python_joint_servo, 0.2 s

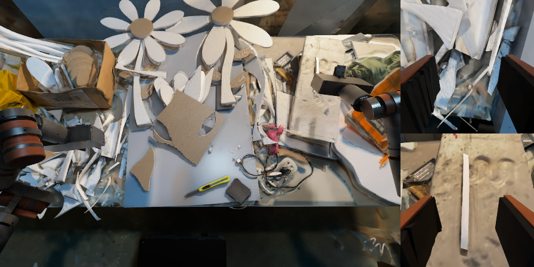R joints -15 41 39 -62 44 65 27, 918 -537 165, 75 -16 -65, -15 -99 6, 40. L joints -152 -78 127 -94 -52 130 -74, 643 285 148, 6 3 -100, 17 -99 -2, 42. Torso joints 376. Base. Camera 500 -73 783, 29 -1 -96, 2 -100 1
right.servo_j([-0.256, 0.707, 0.675, -1.090, 0.773, 1.141, 0.477])
right.gripper.move(0.040)
left.servo_j([-2.645, -1.358, 2.224, -1.634, -0.899, 2.275, -1.286])
left.gripper.move(0.042)
torso.move(0.376)
base.move(0.000, 0.000, 0.000)

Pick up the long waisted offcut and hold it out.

left.servo_j([-2.571, -1.197, 2.187, -1.723, -0.983, 2.232, -1.115])
